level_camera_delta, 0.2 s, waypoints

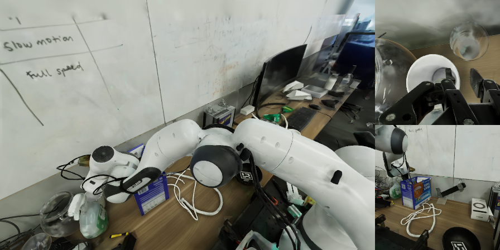R -463 696 434, -45 87 19, 79 29 54, 25. Camera 836, -2 60 80, 100 3 0

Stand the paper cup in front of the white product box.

R500518494492510499506
